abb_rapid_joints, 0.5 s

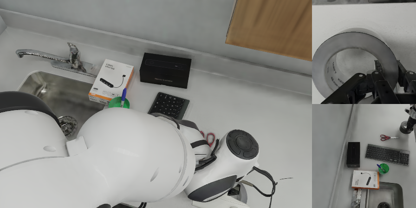R joints -38 13 -7 -139 4 151 -46, 338 -348 71, -2 1 -100, 3 100 1, 23. Camera 81 -245 911, 52 14 -84, 27 -96 0
MoveAbsJ [-37.9,12.6,-7.5,-139.3,3.7,151.5,-46.3], vmax, fine, tool0;
g_MoveTo 22.6;

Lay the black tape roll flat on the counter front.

MoveAbsJ [-40.2,18.7,-6.8,-134.9,5.8,154.2,-51.6], vmax, fine, tool0;
g_MoveTo 0.0;
